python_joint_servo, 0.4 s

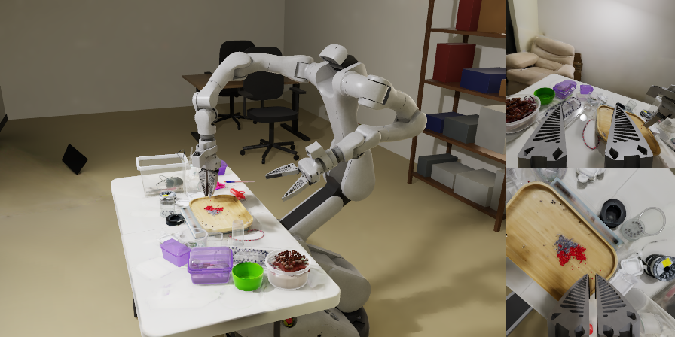R joints 31 -17 -125 -73 117 -65 -5, 514 -102 74, 0 -1 -100, 71 -70 1, 13. L joints 140 -16 -10 -167 -17 32 -11, 355 255 219, 93 -1 -37, 10 -95 29, 119. Camera 958 1691 856, -32 -88 -34, -94 34 0
right.servo_j([0.546, -0.304, -2.175, -1.267, 2.035, -1.130, -0.085])
right.gripper.move(0.013)
left.servo_j([2.447, -0.284, -0.169, -2.913, -0.288, 0.553, -0.199])
left.gripper.move(0.119)

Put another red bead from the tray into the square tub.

right.servo_j([0.531, -0.297, -2.177, -1.255, 2.024, -1.115, -0.078])
right.gripper.move(0.015)
